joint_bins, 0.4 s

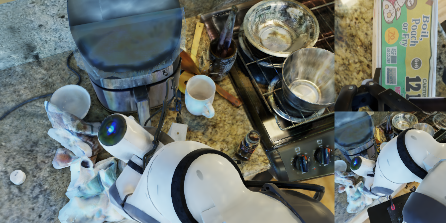R joints 9 -3 15 -157 -32 147 -25, 350 116 74, 6 -29 -96, -97 21 -13, 86. Camera 57 113 1070, 42 -1 -91, -3 -100 0

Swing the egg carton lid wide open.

127 131 127 132 128 127 125 255
